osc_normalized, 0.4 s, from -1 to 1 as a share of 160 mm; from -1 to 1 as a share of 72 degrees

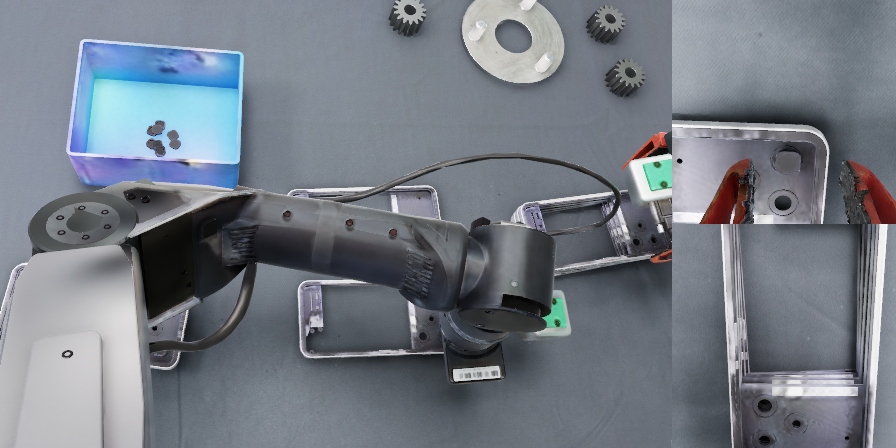R 368 -263 94, -2 19 -98, 100 6 -1, 93. L 262 -47 37, -1 -19 -98, -100 2 0, 31. Camera 163 197 696, 31 -19 -93, -9 -98 17

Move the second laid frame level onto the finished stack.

[0.000, 0.000, 0.000, 0.000, 0.000, 0.000, -1.00, 0.116, 0.247, 0.020, 0.004, -0.001, -0.002, -0.99]
